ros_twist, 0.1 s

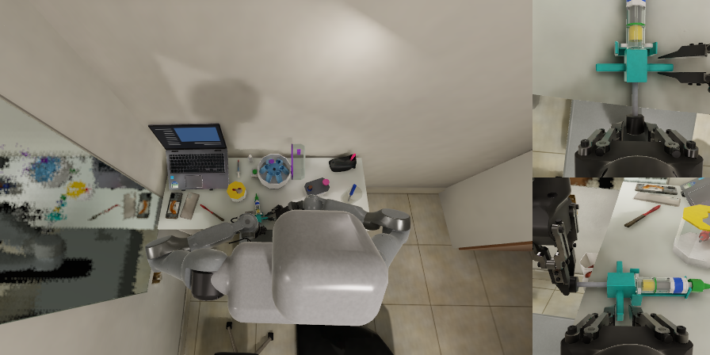R 278 69 16, -10 75 -65, 99 14 1, 21. L 190 101 19, 2 -14 -99, 15 -98 14, 30. Camera 29 41 1296, 36 2 -93, 2 -100 -2

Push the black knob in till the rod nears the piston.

right_twist: {linear: {x: 0.000, y: 0.000, z: 0.000}, angular: {x: 0.00, y: 0.00, z: 0.00}}
right_gripper: {position: 0.000}
left_twist: {linear: {x: 0.000, y: 0.000, z: 0.000}, angular: {x: 0.00, y: 0.01, z: -0.04}}
left_gripper: {position: 0.000}
